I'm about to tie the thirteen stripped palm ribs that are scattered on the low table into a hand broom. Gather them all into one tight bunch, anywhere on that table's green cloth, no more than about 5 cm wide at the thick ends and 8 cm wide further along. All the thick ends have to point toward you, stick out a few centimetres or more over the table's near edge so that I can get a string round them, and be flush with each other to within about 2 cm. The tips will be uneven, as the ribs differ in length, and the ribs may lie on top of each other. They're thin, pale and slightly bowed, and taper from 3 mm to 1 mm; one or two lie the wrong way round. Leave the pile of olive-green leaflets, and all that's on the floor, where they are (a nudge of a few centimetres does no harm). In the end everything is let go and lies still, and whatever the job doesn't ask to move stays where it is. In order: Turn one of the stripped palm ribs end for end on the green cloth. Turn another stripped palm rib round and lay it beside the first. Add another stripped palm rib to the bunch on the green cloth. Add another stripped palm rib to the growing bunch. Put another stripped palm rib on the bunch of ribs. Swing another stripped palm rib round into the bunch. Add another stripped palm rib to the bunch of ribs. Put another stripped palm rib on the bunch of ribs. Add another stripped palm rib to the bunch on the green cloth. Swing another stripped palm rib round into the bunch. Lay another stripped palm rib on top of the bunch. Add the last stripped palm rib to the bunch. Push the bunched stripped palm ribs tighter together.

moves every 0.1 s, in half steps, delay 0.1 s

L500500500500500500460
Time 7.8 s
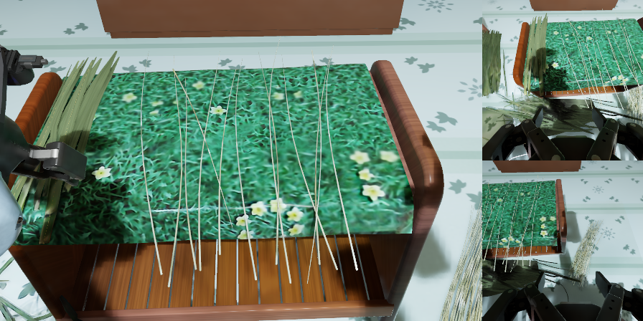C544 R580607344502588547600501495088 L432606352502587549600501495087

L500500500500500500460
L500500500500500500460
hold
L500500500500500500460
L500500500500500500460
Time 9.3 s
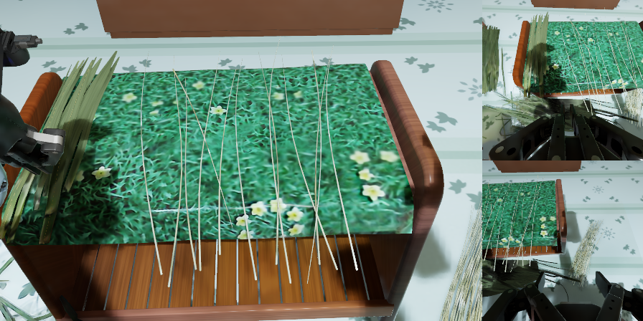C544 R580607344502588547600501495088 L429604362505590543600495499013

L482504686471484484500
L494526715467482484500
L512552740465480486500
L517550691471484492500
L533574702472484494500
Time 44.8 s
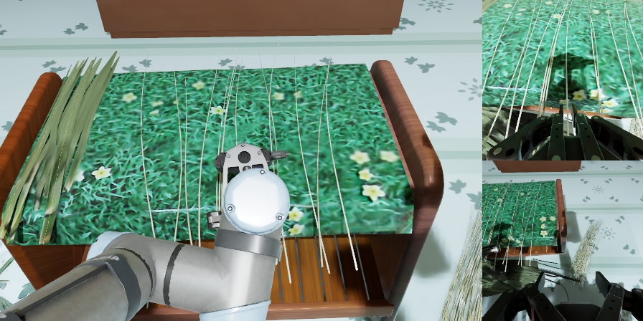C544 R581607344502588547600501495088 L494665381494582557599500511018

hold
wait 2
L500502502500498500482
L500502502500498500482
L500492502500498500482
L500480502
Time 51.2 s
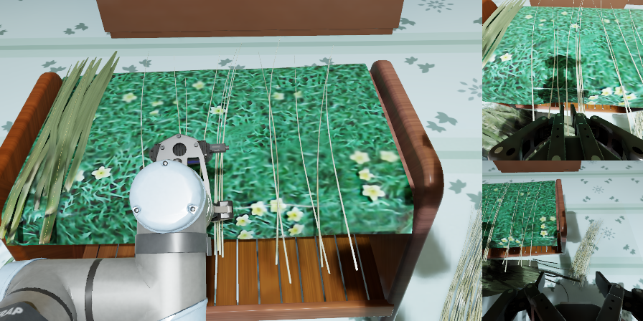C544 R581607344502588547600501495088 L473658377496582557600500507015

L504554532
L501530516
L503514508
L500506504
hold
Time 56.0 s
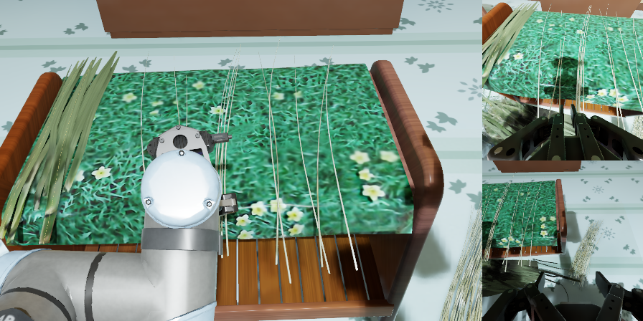C544 R581607344502588547600501495088 L472644366490582557598500517016

L482482465
L491494481
L493498490
L496502494
L498502496
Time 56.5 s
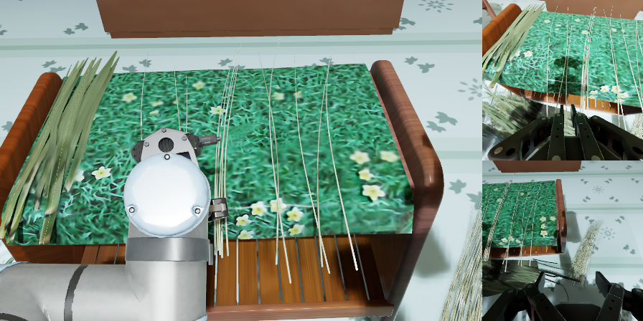C544 R581607344502588547600501495088 L470642363489582556598500519016

hold
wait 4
L501514512
L498546536
L496590564500502500500
L493628583
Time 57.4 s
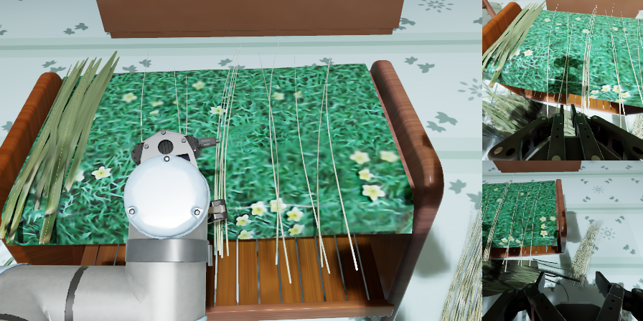C544 R581607344502588547600501495088 L470647366489582556598500519016

L492648585500504500500
L491632571
L493596547
L496560528
L497532514
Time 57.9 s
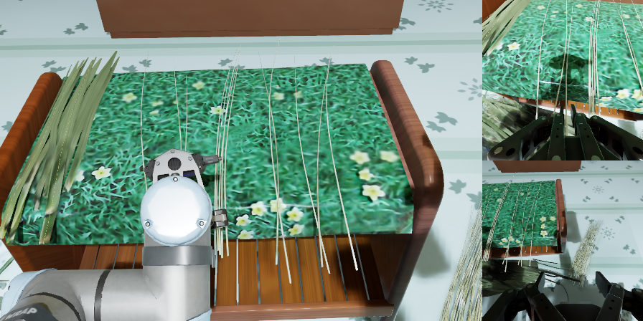C544 R581607344502588547600501495088 L469663375490582556598500517016

L498516506
L498508504
hold
hold
hold
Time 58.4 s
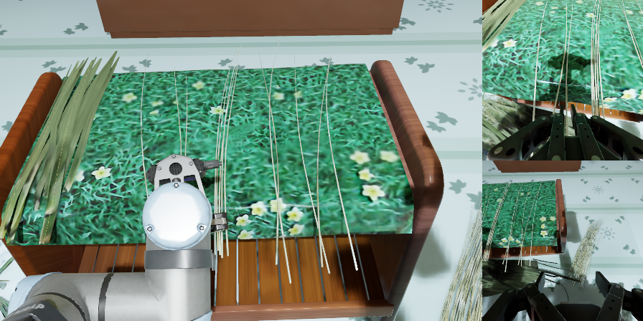C544 R581607344502588547600501495088 L468665376490582556599500517016

hold
hold
hold
L500498498500500500484
L500498498500500500484
L500488498500500500484
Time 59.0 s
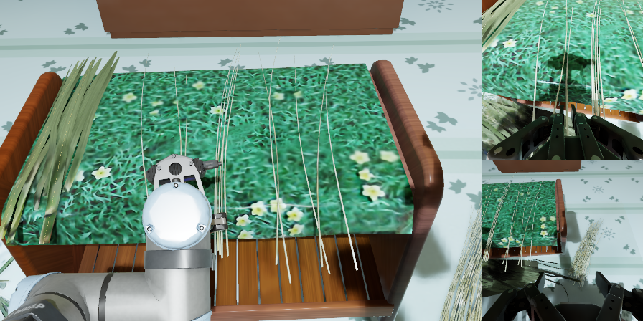C544 R581607344502588547600501495088 L468665376490582556599500517016

L500478500
L531452516
L562428534
L560436532
L550452527
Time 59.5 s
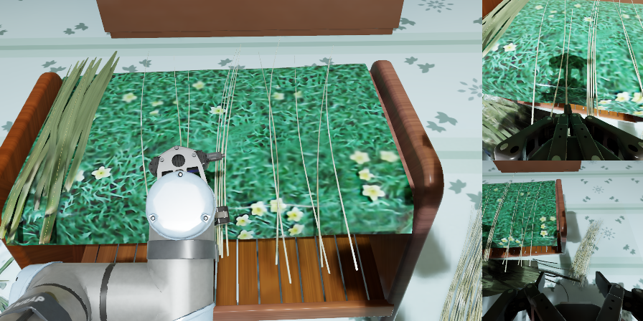C544 R581607344502588547600501495088 L472660378490582556599500517002

L531472516
L517486509
L508492505
L504496504
hold
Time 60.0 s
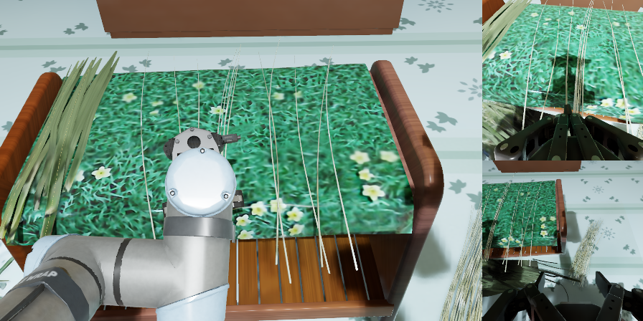C544 R581607344502588547600501495088 L476656380490582556599500517002

hold
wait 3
L510510505500508500498
L531528516500522500498
L541536519500530500498
L537534518500526500498
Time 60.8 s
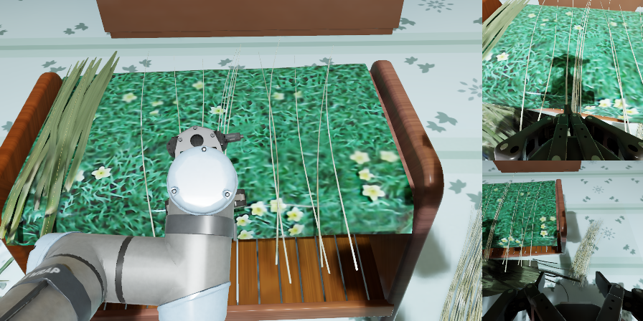C544 R581607344502588547600501495088 L479658382494582557599500511002

L527524512500518500498
L514514505500510500498
L508508501
L504504500
L502504500
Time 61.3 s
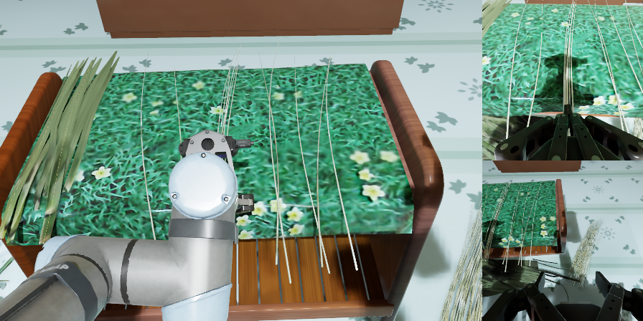C544 R581607344502588547600501495088 L481660383497582557600500505002

hold
hold
hold
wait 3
L500498500500500500516
L500498500500500500516
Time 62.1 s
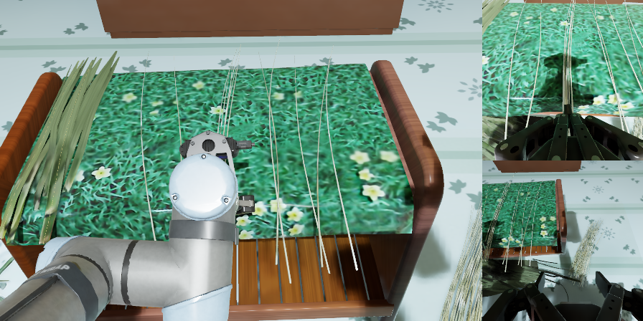C544 R581607344502588547600501495088 L482661383497582557600500504002

L522474464500500500516
L544448431500500500516
L563424398
L576410375
L583404364500498500500
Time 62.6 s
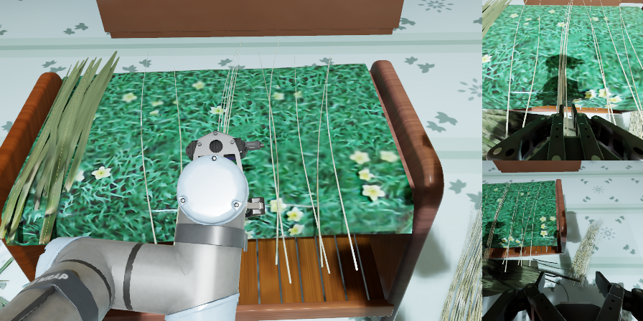C544 R581607344502588547600501495088 L487654375497582557600500504018

L563424394
L565420391
L567418389
L576408379
L582400368
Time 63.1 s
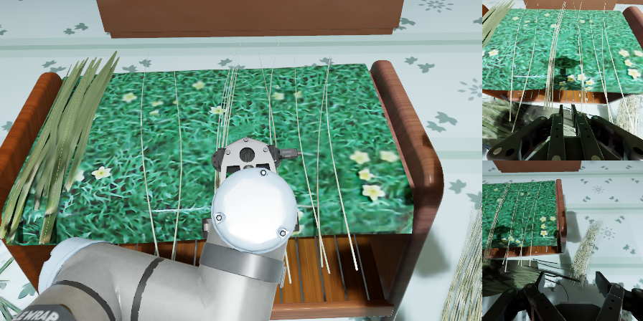C544 R581607344502588547600501495088 L499641355497582557600500505018

L563422396
L565420391502498500500
L545442423
L532458446
L518474469
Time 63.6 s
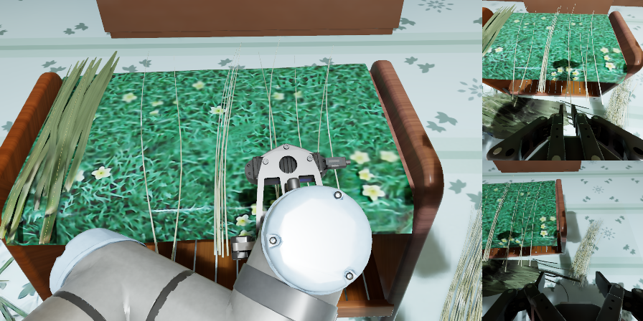C544 R581607344502588547600501495088 L508631342497582557600500506018

L509484485
L504490494
L502494498
L500496500
hold
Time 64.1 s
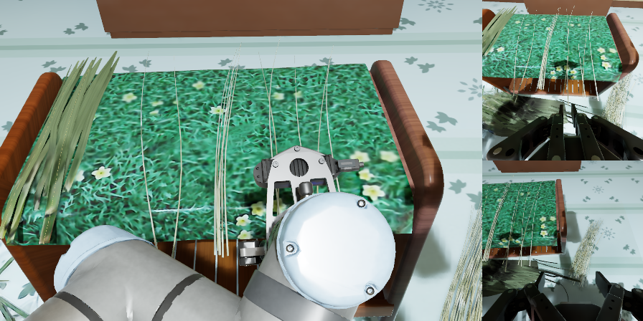C544 R581607344502588547600501495088 L509629340496582557600500506018

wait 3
L502510506
L507536522
L515576541
L518620559
L517654569
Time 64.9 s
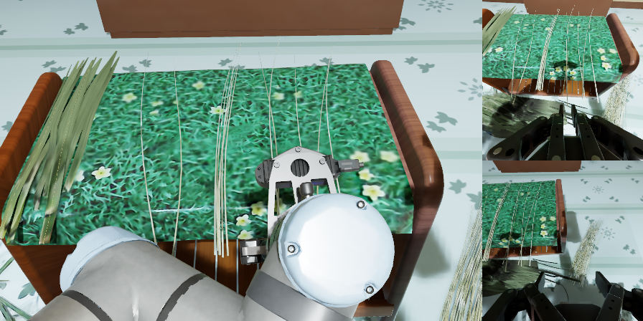C544 R581607344502588547600501495088 L510634343497582558600500506018

L513674569
L504678560
L499662546
L496628530
L495588518
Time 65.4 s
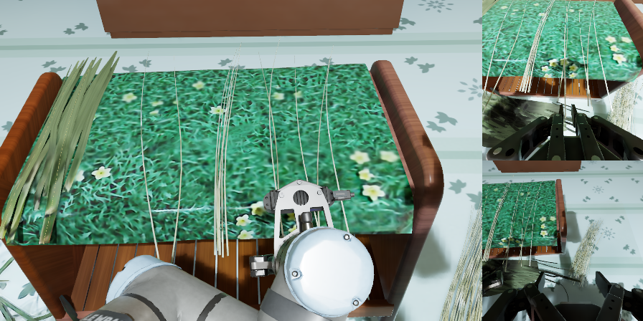C544 R581607344502588547600501495088 L511658352497582558600500506018

L497554508
L496530504
L498516500
L498510500
L500506498
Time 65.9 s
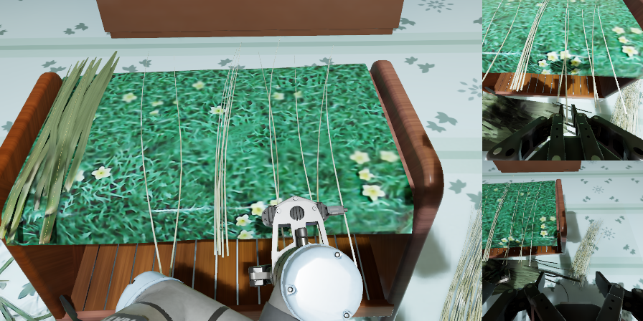C544 R581607344502588547600501495088 L511664354497582558600500506018

L500506498
hold
hold
hold
hold
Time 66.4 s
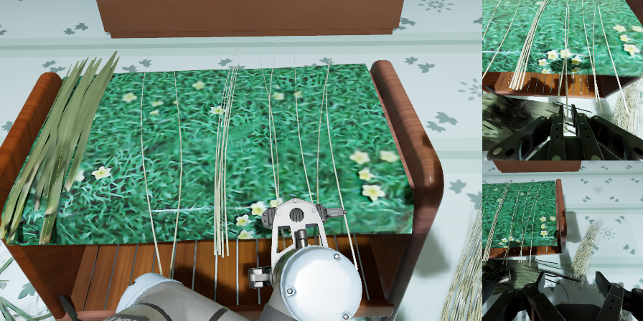C544 R581607344502588547600501495088 L511665353496582557600500506018

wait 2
L500498500500502500482
L500498500500502500482
L500488500500502500482
L500478500
L469456516500500500495
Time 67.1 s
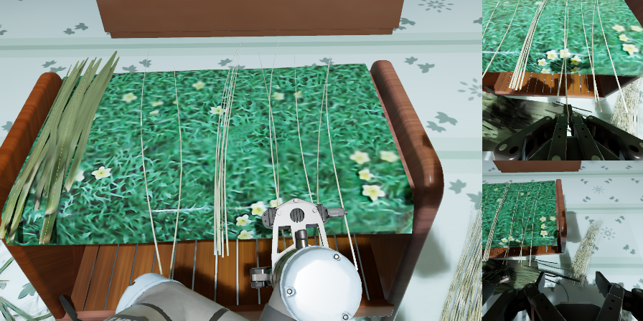C544 R581607344502588547600501495088 L511665353497582557600500505002

L442438532
L415424546
L395414555
L415432544
L440452530
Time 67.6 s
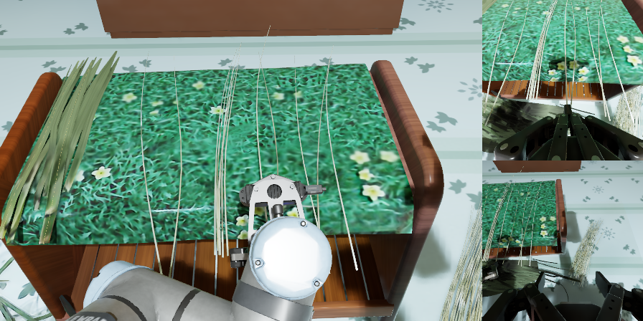C544 R581607344502588547600501495088 L501655359497582557600500505002

L465472518
L483484509
L490492505
L496494502
L498496502
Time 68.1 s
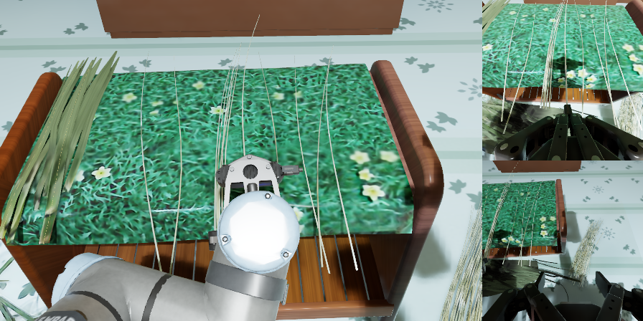C544 R581607344502588547600501495088 L496652361497582557600500505002

hold
hold
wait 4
L473522516
L421556543500502500498
L393572553
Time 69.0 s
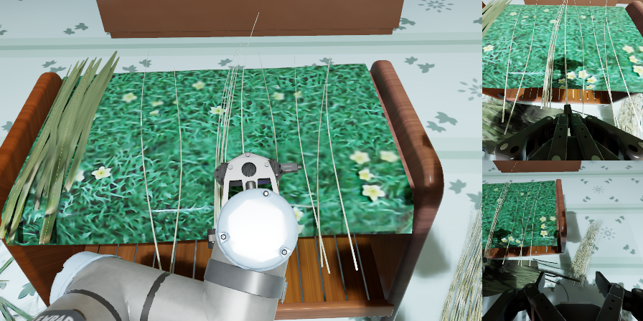C544 R581607344502588547600501495088 L493653363497582557600500505002

L405564546
L430546531
L459526517
L478514507
L490508503
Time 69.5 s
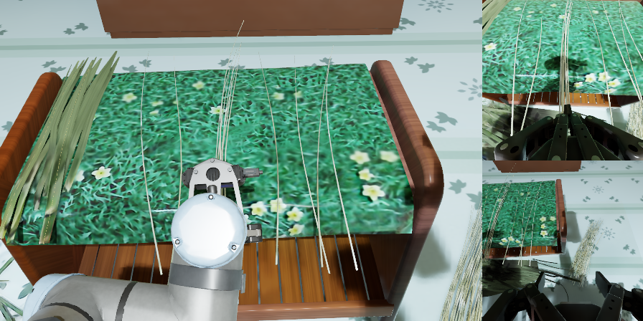C544 R581607344502588547600501495088 L483660368497582557600500505002

L494504500
L498504500
hold
hold
hold
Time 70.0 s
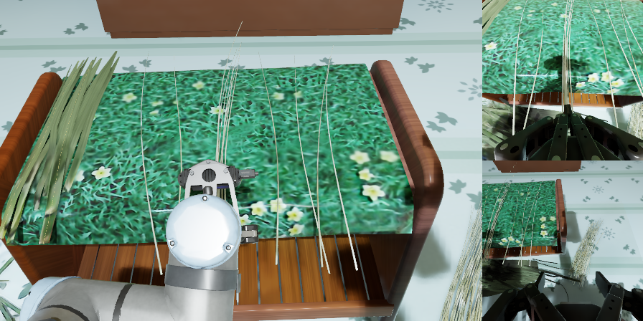C544 R581607344502588547600501495088 L483660368497582557600500505002

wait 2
L502498500500502500514
L500498500500502500510
L531476482500504500510
L562454464500506500510
L591432448500508500500
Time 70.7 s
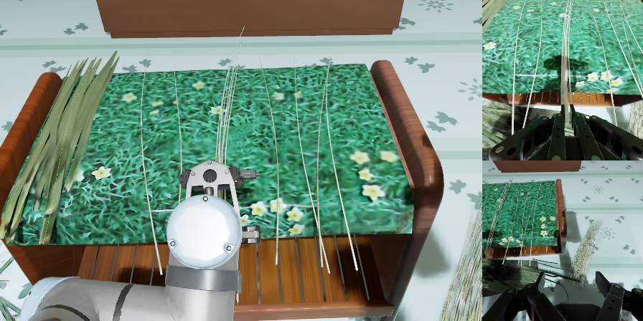C544 R581607344502588547600501495088 L484659367498582557600500503013

L610418439500508500500
L620412432500510500500
L624408428500510500500
L625408428500510500500
L627406425502510500500
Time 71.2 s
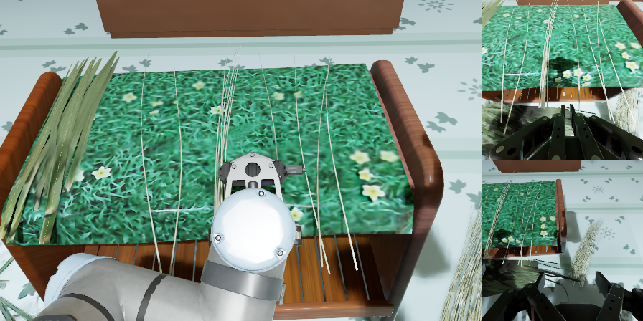C544 R581607344502588547600501495088 L502647357501582557600500498012

L627406425502510500500
L627406425502510500500
L596428444500508500500
L566452462
L537472478
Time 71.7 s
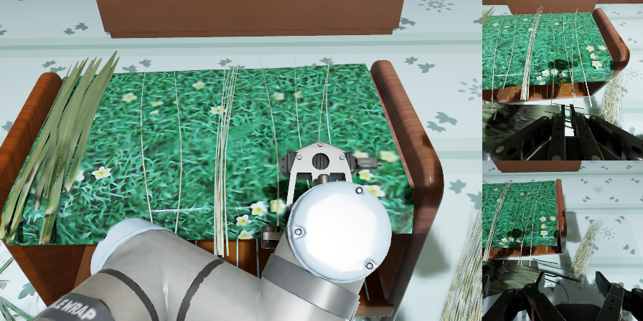C544 R581607344502588547600501495088 L519635347504582557600500493012

L519486489
L508494495
L504496498
hold
hold
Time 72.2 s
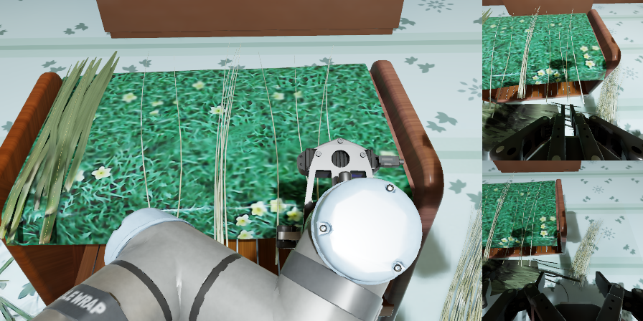C544 R581607344502588547600501495088 L522633346504582557600500493012

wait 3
L503516510
L508552530
L516600555
L519650573
L515680579
L509686572
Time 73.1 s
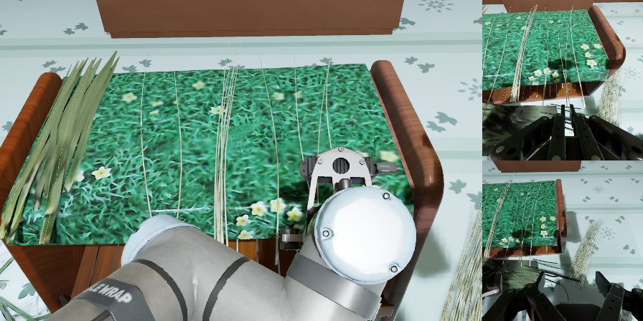C544 R581607344502588547600501495088 L524648354504582557600500493012

L502656554
L498610534
L497568518
L499538508
L498520504
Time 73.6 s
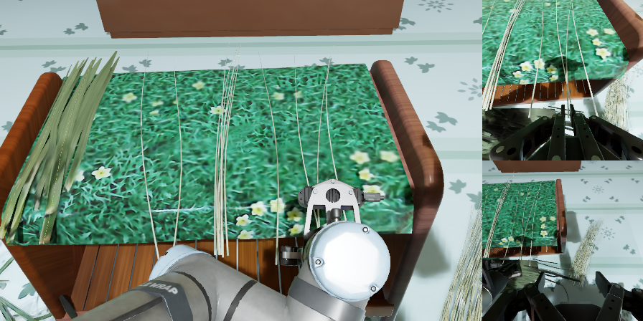C544 R581607344502588547600501495088 L524664359504582557600500493012

L500508502
hold
L500496498
L500494498
L500494498
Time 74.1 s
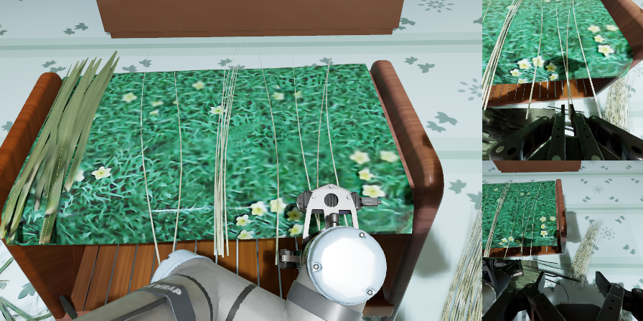C544 R581607344502588547600501495088 L524666360504582557600500493012

L500494498
L500494500
L502494500
L502496502
hold
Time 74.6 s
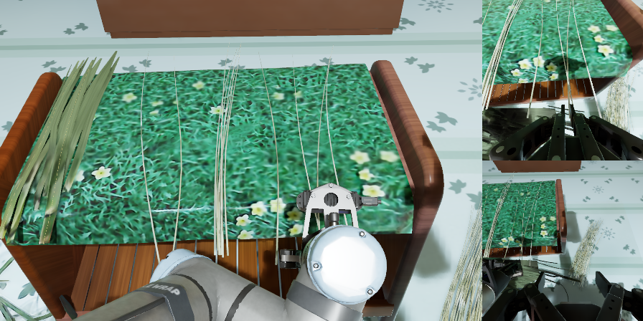C544 R581607344502588547600501495088 L524665359504582557600500493012

hold
hold
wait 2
L500502500500498500488
L500502500500498500488
L500492498500498500488
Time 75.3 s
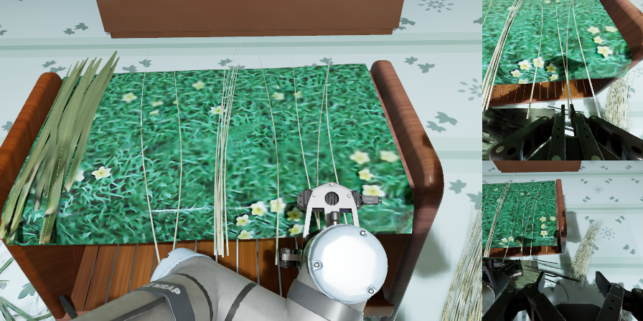C544 R581607344502588547600501495088 L524665360504582557600500493012

L500480500
L460454505
L421430511
L383410520
L359400521
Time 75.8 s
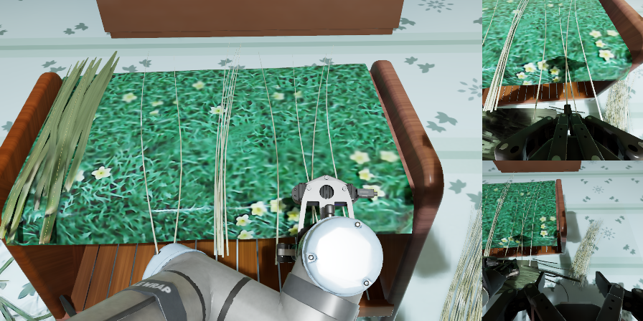C544 R581607344502588547600501495088 L519659361504582557600500494002

L385422516
L418446509
L452470503
L476486500
L488494499
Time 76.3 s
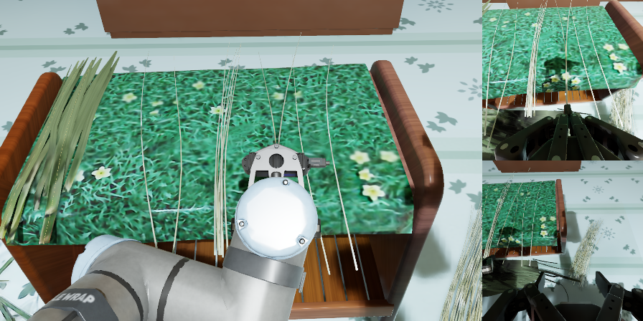C544 R581607344502588547600501495088 L505649363504582557600500494001

L496498498
hold
L502502498
L504504500
L504504500
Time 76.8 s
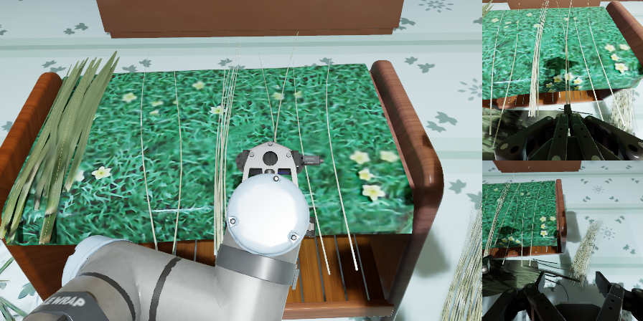C544 R581607344502588547600501495088 L504649363504582557600500494001

L504502500
hold
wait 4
L457522513500494500498
L381564526500480500498
L342586529500472500498
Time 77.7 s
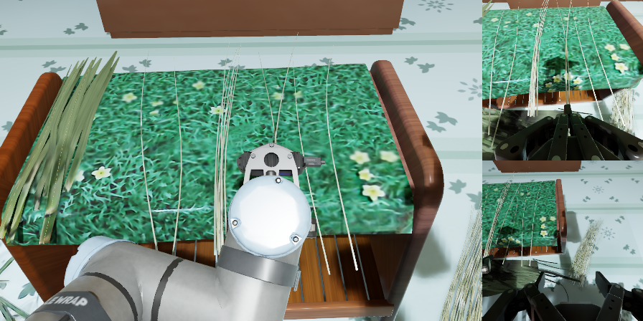C544 R581607344502588547600501495088 L502651364503582557600500495001

L359576523500476500498
L399554513500482500498
L442530506500490500498
L470514502
L486506501
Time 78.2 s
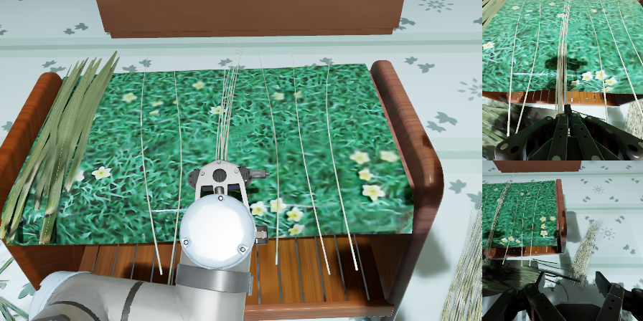C544 R581607344502588547600501495088 L485660366497582557600500505001

L494502498
hold
hold
hold
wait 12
L498500500500500500516
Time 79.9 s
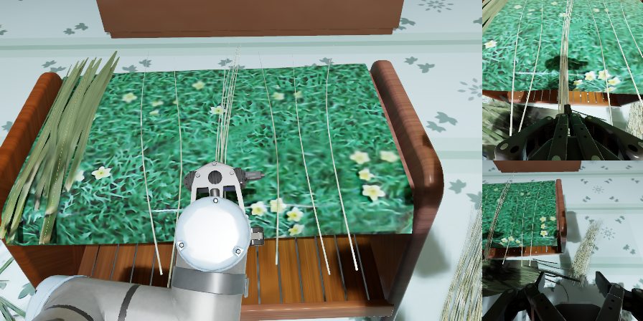C544 R581607344502588547600501495088 L485660366497582557600500506001

L498500500500500500516
L542474495500498500516
L583448488500496500516
L623424482
L651408478500494500500
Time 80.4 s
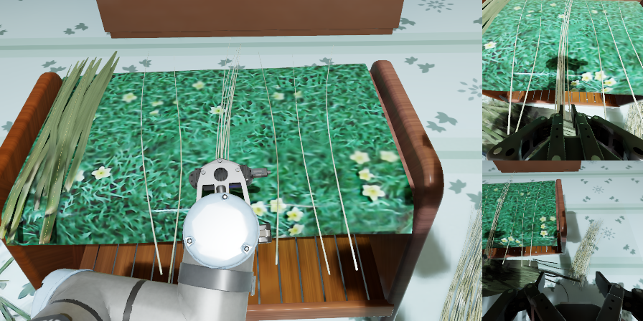C544 R581607344502588547600501495088 L492655365496582557600500507017

L623426480
L629422479
L635418477502496500500
L649410476500494500500
L619426480
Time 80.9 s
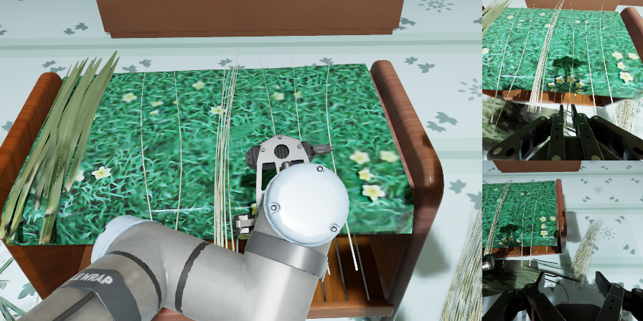C544 R581607344502588547600501495088 L510644363495582557600500509017

L627422480
L591444484
L565460488
L540478491
L520488495
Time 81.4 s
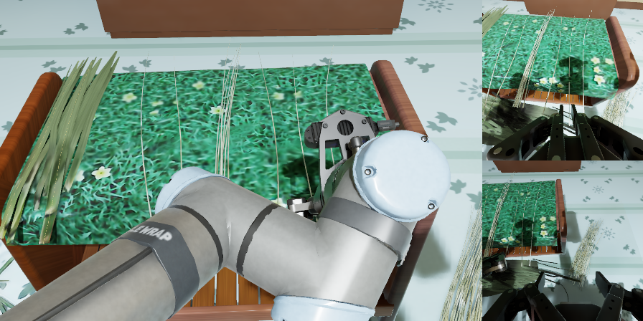C544 R581607344502588547600501495088 L525635361494582557599500511017

L510496497
L504498500
hold
hold
hold
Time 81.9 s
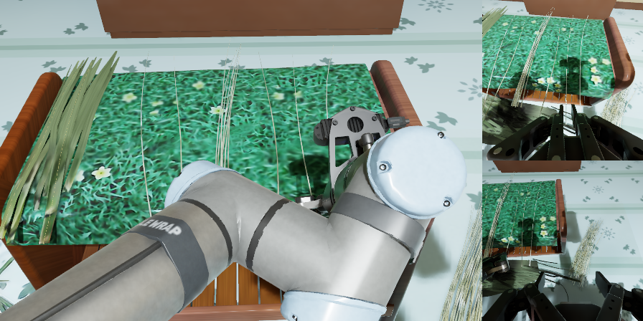C544 R581607344502588547600501495088 L526634360494582557599500511017

hold
L501514510
L504550538
L507598574500504500500
L503648604
L496680621500506500500
L488686617500508500500
L482658593500506500500
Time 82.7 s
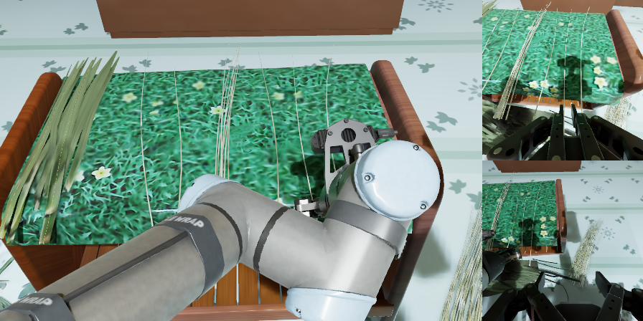C544 R581607344502588547600501495088 L527652374495582557600500509017

L484612563
L488568535
L493536518
L497518508
L496510502
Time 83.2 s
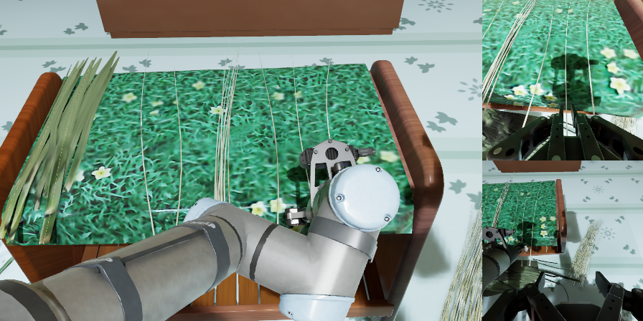C544 R581607344502588547600501495088 L525665381496582557600500507017

L498506500
L498504500
hold
hold
hold
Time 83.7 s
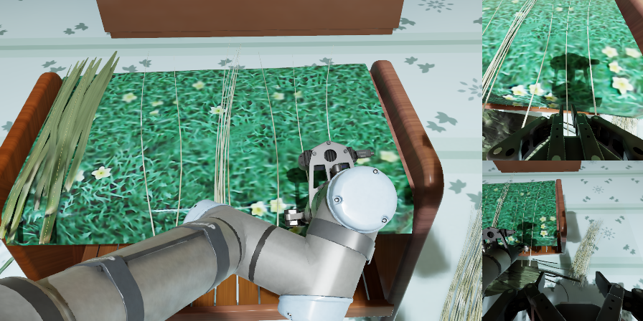C544 R581607344502588547600501495088 L525666381496582557600500507017

hold
L500498500500500500483
L500498500500500500483
L500488500500500500483
L500478500
L472458506502500500495
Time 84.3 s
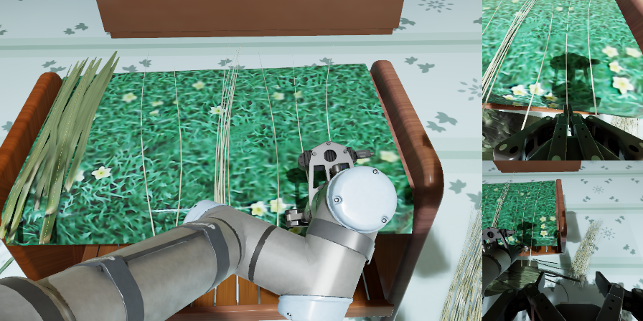C544 R581607344502588547600501495088 L525666381496582557600500507003

L447442512
L421430517
L403426520
L393424521
L389422521
